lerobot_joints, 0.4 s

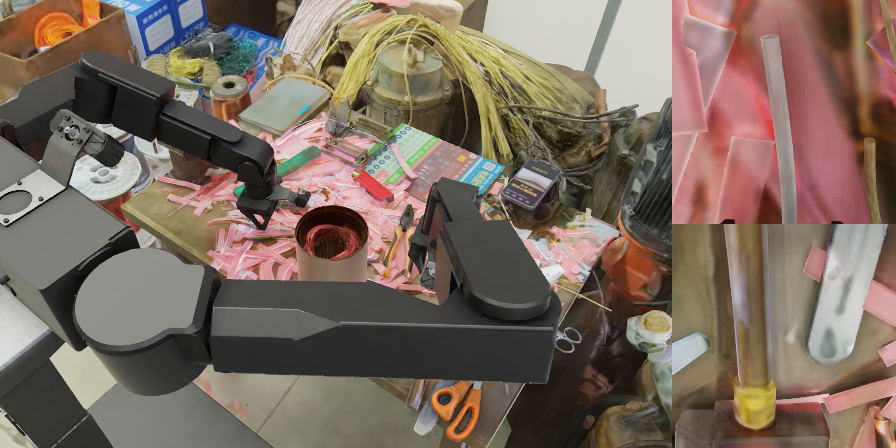R joints -95 56 112 -97 81 24 -70, 441 -326 144, -1 0 -100, -26 97 1, 58. L joints 71 -25 -101 87 73 -1 -70, 429 80 17, 0 -1 -100, -92 -39 0, 27. Camera -156 -570 930, 54 42 -73, 61 -79 0
{"right_j1.pos": -94.7, "right_j2.pos": 55.7, "right_j3.pos": 112.4, "right_j4.pos": -96.9, "right_j5.pos": 80.6, "right_j6.pos": 24.1, "right_j7.pos": -69.7, "right_grip.pos": 58, "left_j1.pos": 71.0, "left_j2.pos": -25.4, "left_j3.pos": -101.1, "left_j4.pos": 87.0, "left_j5.pos": 72.7, "left_j6.pos": -1.0, "left_j7.pos": -70.0, "left_grip.pos": 27}

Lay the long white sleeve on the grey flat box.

{"right_j1.pos": -94.7, "right_j2.pos": 55.7, "right_j3.pos": 112.4, "right_j4.pos": -96.9, "right_j5.pos": 80.6, "right_j6.pos": 24.1, "right_j7.pos": -69.7, "right_grip.pos": 58, "left_j1.pos": 70.7, "left_j2.pos": -25.2, "left_j3.pos": -101.5, "left_j4.pos": 86.2, "left_j5.pos": 72.7, "left_j6.pos": -1.2, "left_j7.pos": -69.4, "left_grip.pos": 27}
